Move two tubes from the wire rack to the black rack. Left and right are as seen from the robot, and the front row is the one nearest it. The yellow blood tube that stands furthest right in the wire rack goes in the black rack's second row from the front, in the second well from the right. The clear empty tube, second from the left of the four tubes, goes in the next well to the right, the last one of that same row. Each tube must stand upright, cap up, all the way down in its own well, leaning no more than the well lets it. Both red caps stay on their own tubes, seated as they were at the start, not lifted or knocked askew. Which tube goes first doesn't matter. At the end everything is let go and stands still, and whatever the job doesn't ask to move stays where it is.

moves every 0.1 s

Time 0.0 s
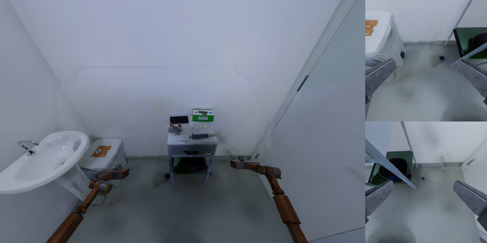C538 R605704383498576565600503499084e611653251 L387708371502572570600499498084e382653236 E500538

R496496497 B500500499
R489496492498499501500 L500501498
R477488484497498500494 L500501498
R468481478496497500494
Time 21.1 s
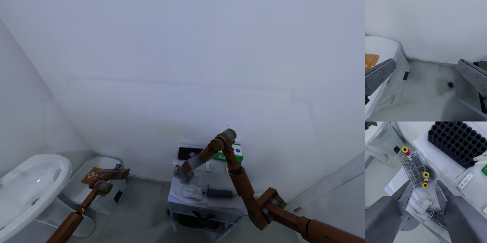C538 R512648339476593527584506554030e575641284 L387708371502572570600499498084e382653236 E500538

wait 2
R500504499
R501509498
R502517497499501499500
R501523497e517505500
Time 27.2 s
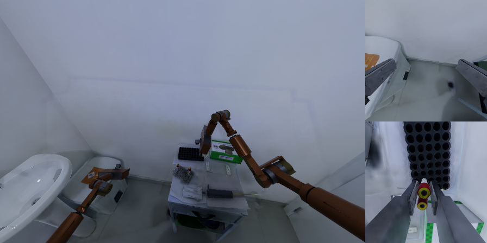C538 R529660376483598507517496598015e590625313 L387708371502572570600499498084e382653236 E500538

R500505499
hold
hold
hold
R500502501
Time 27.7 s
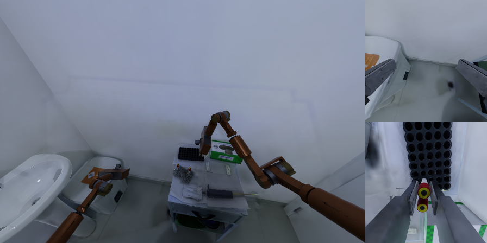C538 R529661376483598507517496598015e590625312 L387708371502572570600499498084e382653236 E500538

R500504501
R500503500500500500514
R500501499500500500511
hold
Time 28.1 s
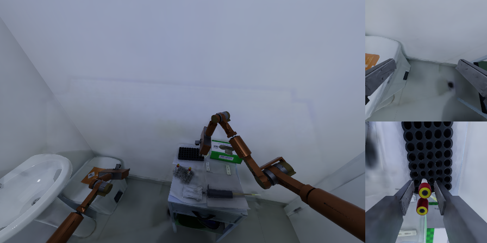C538 R529662376483598507517496598026e590625312 L387708371502572570600499498084e382653236 E500538

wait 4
R500495500
R500490500
R501479501e492496502
R501470500e489493504
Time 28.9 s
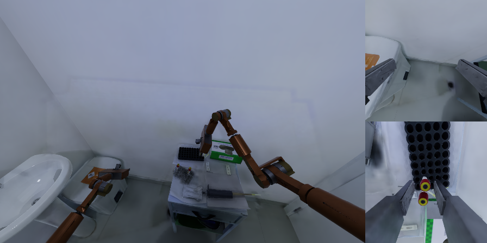C538 R530656376483598506518497598026e589624313 L387708371502572570600499498084e382653236 E500538

R508470498501500501507
R516474498501500501507
R514483498500500500505
R511490499
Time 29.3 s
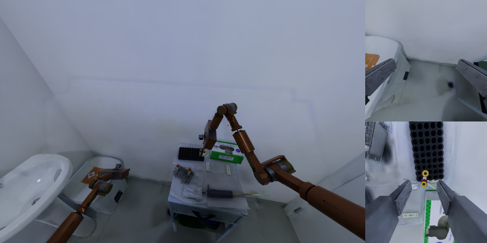C538 R534647375483598507517496598035e589623314 L387708371502572570600499498084e382653236 E500538

R505496499e497501498
Re495501497
hold
hold
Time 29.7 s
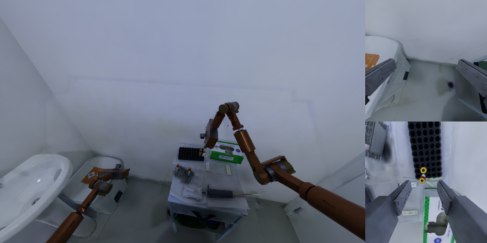C538 R536646375482598508518496598035e589623314 L387708371502572570600499498084e382653236 E500538

hold
hold
hold
hold
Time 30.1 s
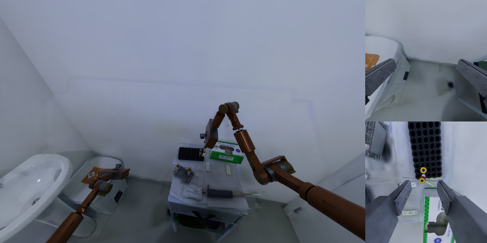C538 R536646375482598508518496598035e589623314 L387708371502572570600499498084e382653236 E500538

hold
hold
hold
hold
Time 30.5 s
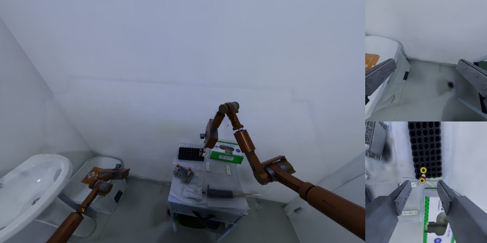C538 R536646375482598508518496598035e589623314 L387708371502572570600499498084e382653236 E500538

hold
hold
hold
hold
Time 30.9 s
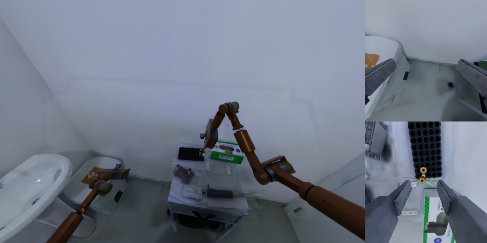C538 R536646375482598508518496598035e589623314 L387708371502572570600499498084e382653236 E500538

done
